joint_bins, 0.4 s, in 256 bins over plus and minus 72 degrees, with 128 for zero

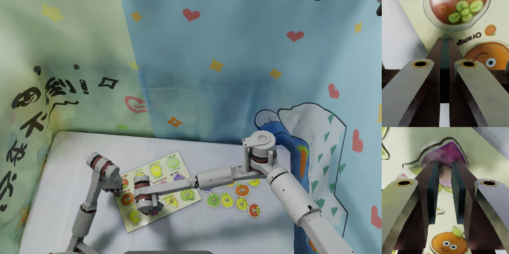R joints -18 112 -8 -77 -108 -83 40, 329 125 25, 2 4 -100, -88 48 0, 11. L joints -101 -96 123 -122 -1 134 -32, 393 260 21, 0 -1 -100, -4 -100 1, 0. Camera -12 -49 1252, 49 2 -87, 0 -100 -2

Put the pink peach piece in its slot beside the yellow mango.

128 128 128 129 128 128 128 85 128 128 128 128 128 128 128 0
